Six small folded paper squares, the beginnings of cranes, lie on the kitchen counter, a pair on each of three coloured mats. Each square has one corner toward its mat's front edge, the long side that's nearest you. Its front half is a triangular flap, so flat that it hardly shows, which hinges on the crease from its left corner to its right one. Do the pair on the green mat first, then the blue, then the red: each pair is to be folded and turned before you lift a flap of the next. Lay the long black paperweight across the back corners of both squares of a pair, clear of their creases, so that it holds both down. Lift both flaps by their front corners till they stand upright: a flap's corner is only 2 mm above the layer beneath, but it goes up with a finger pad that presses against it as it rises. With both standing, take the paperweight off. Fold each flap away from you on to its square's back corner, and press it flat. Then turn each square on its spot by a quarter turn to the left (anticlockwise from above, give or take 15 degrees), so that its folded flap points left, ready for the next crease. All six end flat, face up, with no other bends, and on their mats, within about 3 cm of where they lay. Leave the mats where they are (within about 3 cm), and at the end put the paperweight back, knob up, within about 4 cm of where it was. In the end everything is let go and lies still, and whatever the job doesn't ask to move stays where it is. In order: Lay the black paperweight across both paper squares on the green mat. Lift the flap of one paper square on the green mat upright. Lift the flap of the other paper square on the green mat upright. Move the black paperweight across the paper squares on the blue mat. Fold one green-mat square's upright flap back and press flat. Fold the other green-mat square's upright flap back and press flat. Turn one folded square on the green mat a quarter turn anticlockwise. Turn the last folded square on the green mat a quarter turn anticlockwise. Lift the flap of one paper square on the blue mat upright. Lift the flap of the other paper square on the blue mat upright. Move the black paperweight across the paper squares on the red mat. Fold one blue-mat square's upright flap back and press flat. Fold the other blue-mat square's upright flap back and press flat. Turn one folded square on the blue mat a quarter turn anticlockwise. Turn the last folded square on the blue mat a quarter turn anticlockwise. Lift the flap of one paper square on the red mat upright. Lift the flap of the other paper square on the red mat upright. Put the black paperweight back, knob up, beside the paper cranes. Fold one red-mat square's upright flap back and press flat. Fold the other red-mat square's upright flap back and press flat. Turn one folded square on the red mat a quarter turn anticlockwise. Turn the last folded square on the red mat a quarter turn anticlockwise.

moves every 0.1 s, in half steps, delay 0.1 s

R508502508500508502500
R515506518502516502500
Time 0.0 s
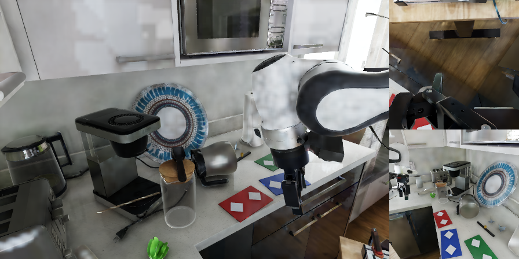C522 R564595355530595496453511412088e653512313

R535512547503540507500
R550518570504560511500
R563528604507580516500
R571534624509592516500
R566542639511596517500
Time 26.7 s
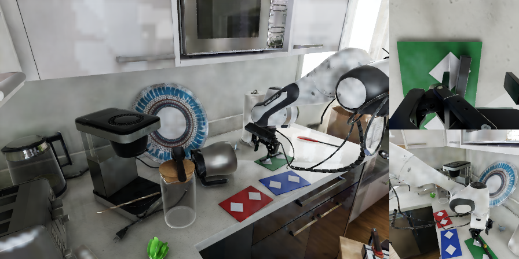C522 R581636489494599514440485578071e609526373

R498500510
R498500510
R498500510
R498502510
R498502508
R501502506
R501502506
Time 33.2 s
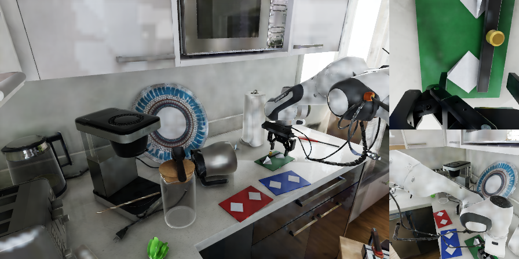C522 R606641499497600505441494580077e613534384

hold
hold
hold
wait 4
R500504502502500498512
R500508502502500498512
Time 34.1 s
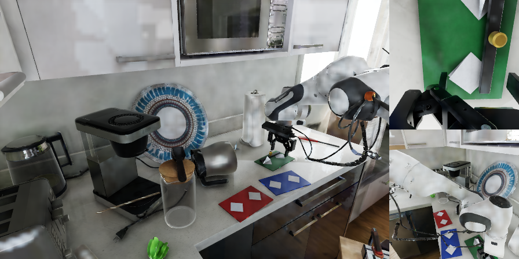C522 R606641498497600504441495580078e614533384

R498514502500496498508
R494518501498490500500
R495516503498492500500
R497512505500492500500
R499512506
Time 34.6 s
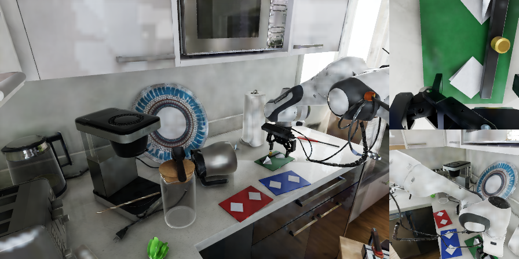C522 R605642498497600504439495579088e613533383

R498510508
R498510508
R498510508
R500510508
R500508508
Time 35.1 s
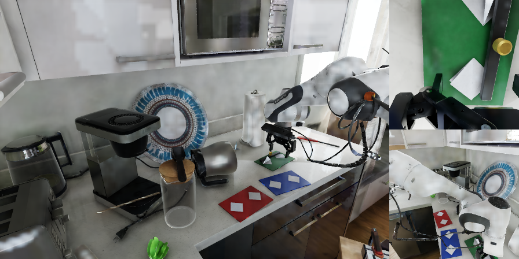C522 R605642497497600504438495578088e613533384

R500506508
R500502508
R501498506
R501496506
R501496506
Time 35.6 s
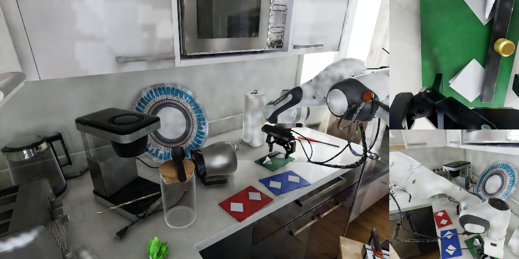C522 R605644498497600504437495578088e613534384

R499496504
hold
hold
hold
hold
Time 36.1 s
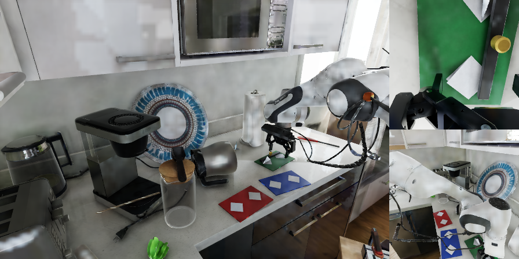C522 R605643499497600505437494578088e613534384

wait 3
R500500498498502500487
R500500498498502500487
R500490502500502500490
R498482508504502501500
R498476510
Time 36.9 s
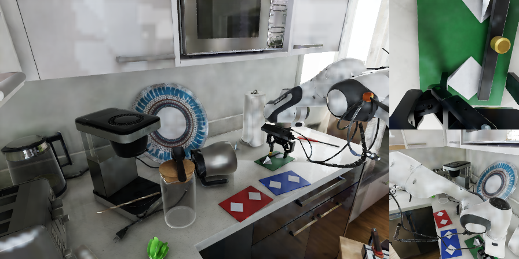C522 R605643499497600504437495578074e613534384

R497474512506502501500
R499478506
R500484502
R502488498
R503490497
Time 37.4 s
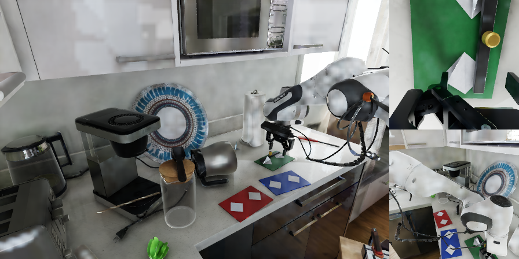C522 R604640501496600506437493577074e613534384

R503490497
R501492494
R501492494
R501494494
R501496494
R500500492
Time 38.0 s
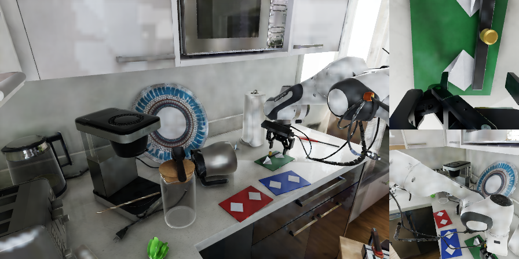C522 R604639501496600507437492577074e614534384

R500502492
R500504492
R497502495
hold
hold
